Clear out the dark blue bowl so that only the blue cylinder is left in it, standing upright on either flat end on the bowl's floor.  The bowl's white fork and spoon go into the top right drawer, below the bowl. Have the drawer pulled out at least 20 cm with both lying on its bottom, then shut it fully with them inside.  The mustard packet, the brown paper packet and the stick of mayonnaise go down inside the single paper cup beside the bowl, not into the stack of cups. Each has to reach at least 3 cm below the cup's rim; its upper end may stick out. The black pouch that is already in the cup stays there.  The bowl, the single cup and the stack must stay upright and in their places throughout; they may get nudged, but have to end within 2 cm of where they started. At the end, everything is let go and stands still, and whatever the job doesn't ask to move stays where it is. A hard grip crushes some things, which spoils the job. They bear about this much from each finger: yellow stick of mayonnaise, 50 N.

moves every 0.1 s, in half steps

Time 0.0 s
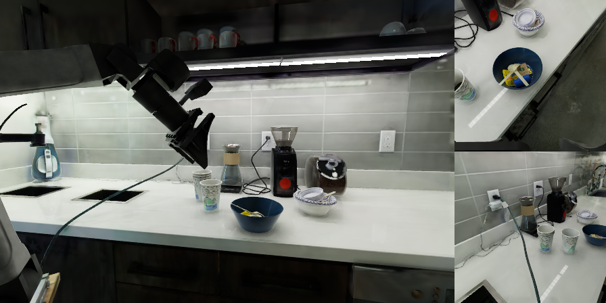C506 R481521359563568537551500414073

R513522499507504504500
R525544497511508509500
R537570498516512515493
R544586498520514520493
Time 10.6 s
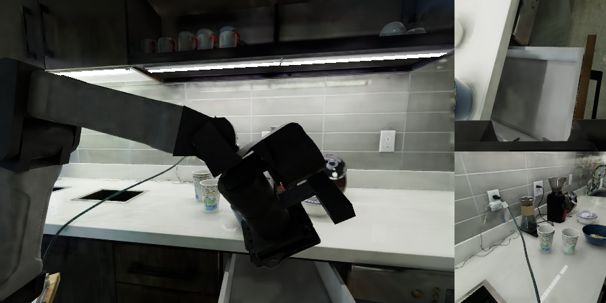C506 R517559326551576540508542410028

R482470539483508501500
R484464551482506498500
R484456568481504497500
R489452555485504493500
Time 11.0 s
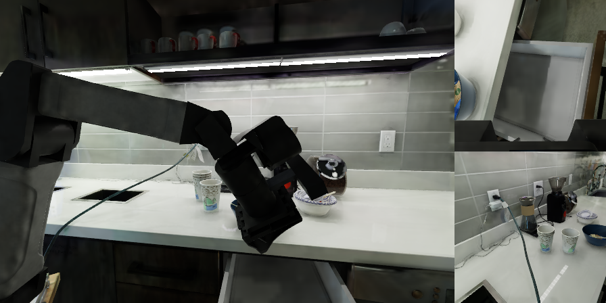C506 R514557336549580534509533406028

R492450552485504490500
R490456553485506490500
R489458565482506491500
R489462555487504491500
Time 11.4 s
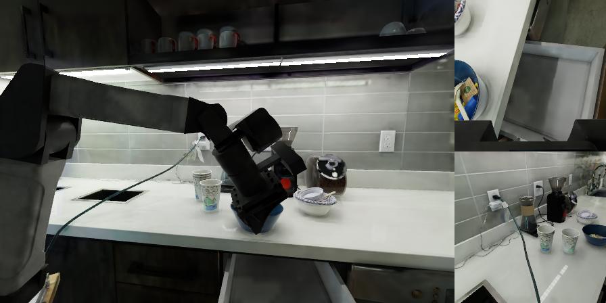C506 R513555344551581529511527404028

R489466557487504491505
R490474556485506493505
R491476566482506491500
R494482553487506494500
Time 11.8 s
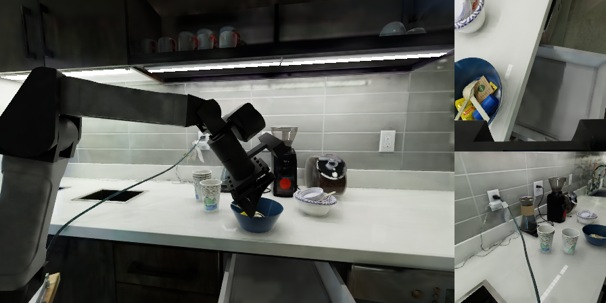C506 R512551356554581524515519403032

R494494558486506496500
R493506555484508499500
R494508565479508499500
R494504551484506499500
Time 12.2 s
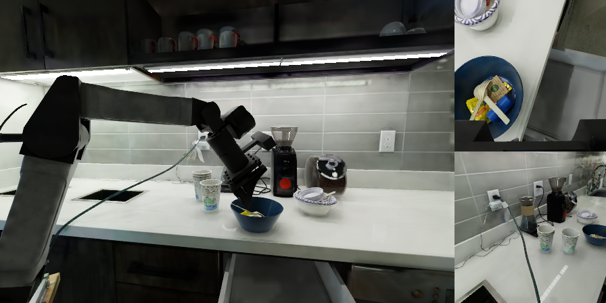C506 R510550369555581520518511402032

R491502551485504497505
R491500540487506499505
R497500538485508497500
R495502537488506497500
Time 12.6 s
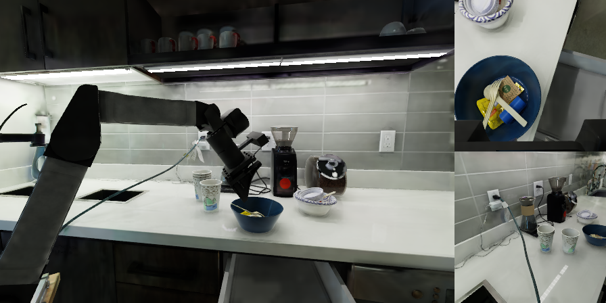C506 R509550378557581516520505402036

R490504534488504500500
R491504518493506500500
R497502512493506500500
R498500511493506500500
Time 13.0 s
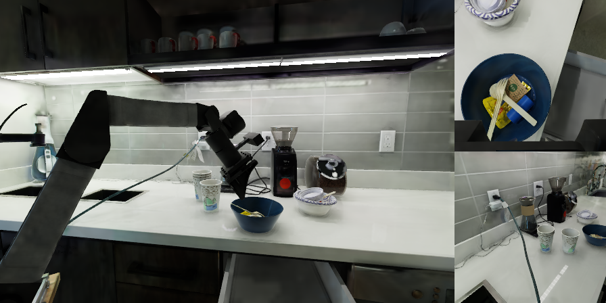C506 R508550381557581513520502402036

R499500516494506498500
R494502520494504498500
R493504519493504500500
R495504518494504501500
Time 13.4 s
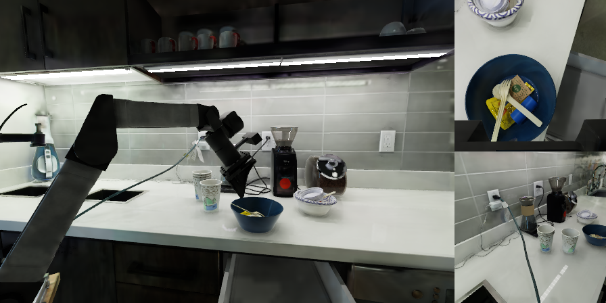C506 R508550385558581511520499402036

R497502512
R497502505
R494502501
hold
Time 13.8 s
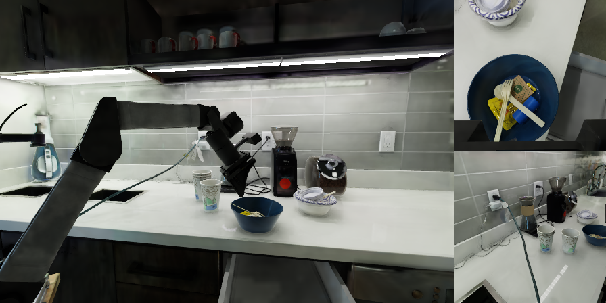C506 R508550385558581510520499402036

R498502503
R498502503
R498502503
hold
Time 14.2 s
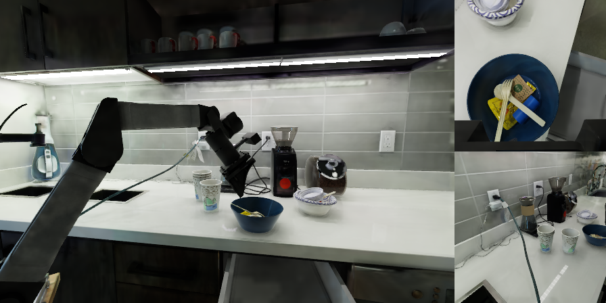C506 R508550386558581509519498402036

hold
hold
hold
R511506524511502502500
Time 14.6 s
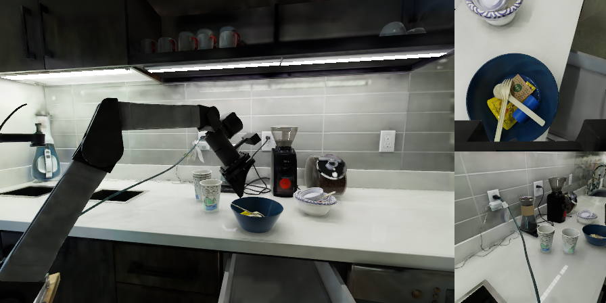C506 R507550386558581509518498402036

R522512547521506504500
R531520570532508506495
R532528583537508509495
R527522569532506509492
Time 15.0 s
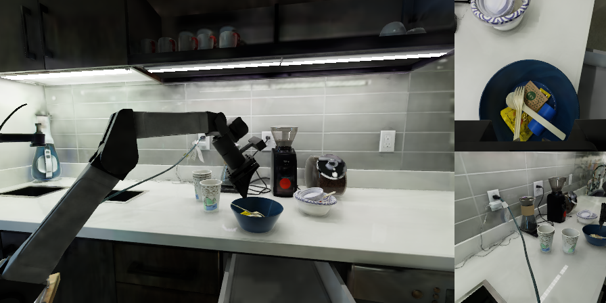C506 R512554394556582515513509401029

R521530556525506509500
R515540543518504509500
R512552529510502511500
R510556521505500510500
